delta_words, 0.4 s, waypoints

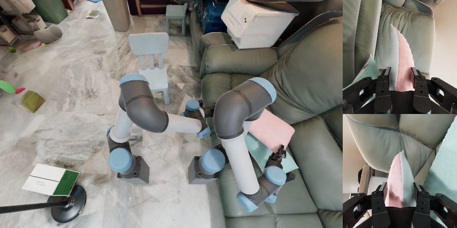R 603 845 243, 57 15 81, -6 99 -14, 45. L 350 880 541, 95 4 30, 1 -99 12, 34. Camera 1494, 0 87 49, 100 0 0

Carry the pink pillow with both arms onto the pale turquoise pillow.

R right 1 down 12 near 77 tipaway 5 cw 9 tipright 2 close 39 L right 60 near 36 tipaway 4 cw 10 tipright 3 close 34
